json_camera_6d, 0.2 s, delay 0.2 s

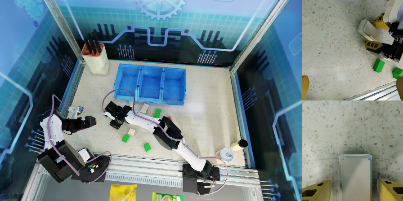R -213 130 1018, -36 26 89, 44 -80 41, 54. L -342 135 897, 53 13 84, 82 -31 -48, 96. Camera 980, 1 -46 -89
{"right": {"position": [-0.213, 0.130, 1.018], "rotation": [-0.822, -0.541, -0.174, 0.438, -0.799, 0.412], "gripper": 0.054}, "left": {"position": [-0.342, 0.135, 0.897], "rotation": [-0.200, -0.941, 0.271, 0.822, -0.312, -0.477], "gripper": 0.096}}

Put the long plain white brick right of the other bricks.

{"right": {"position": [-0.218, 0.128, 1.020], "rotation": [-0.804, -0.564, -0.188, 0.454, -0.787, 0.417], "gripper": 0.054}, "left": {"position": [-0.342, 0.136, 0.897], "rotation": [-0.200, -0.941, 0.272, 0.822, -0.313, -0.477], "gripper": 0.096}}
